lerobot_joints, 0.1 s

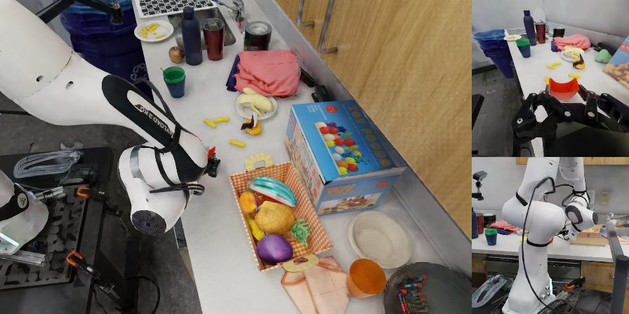R joints -14 20 5 -137 87 121 26, 509 116 88, 30 84 -45, 94 -33 0, 73. Camera 539 -469 800, 8 62 -78, 99 -12 0
{"j1.pos": -14.3, "j2.pos": 20.3, "j3.pos": 5.3, "j4.pos": -137.2, "j5.pos": 87.1, "j6.pos": 121.1, "j7.pos": 25.6, "grip.pos": 82}

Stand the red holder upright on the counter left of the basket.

{"j1.pos": -14.0, "j2.pos": 21.7, "j3.pos": 5.6, "j4.pos": -137.4, "j5.pos": 89.4, "j6.pos": 122.3, "j7.pos": 23.1, "grip.pos": 37}
